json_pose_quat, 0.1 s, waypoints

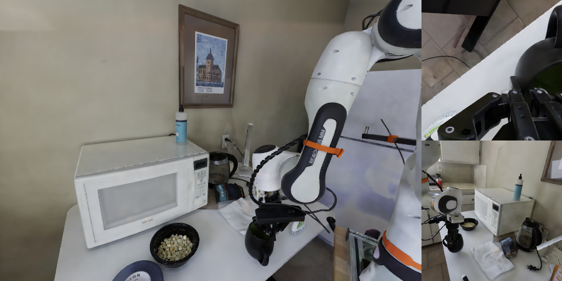R 309 0 101, -18 -10 -98, 83 52 -21, 9. Camera 210 545 606, 57 -77 -29, -80 -60 4
{"arm": {"position": [0.309, 0.000, 0.101], "rotation": [0.054, -0.483, -0.869, 0.090], "gripper": 0.009}}

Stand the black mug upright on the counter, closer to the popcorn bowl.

{"arm": {"position": [0.321, -0.001, 0.086], "rotation": [0.054, -0.483, -0.869, 0.091], "gripper": 0.000}}
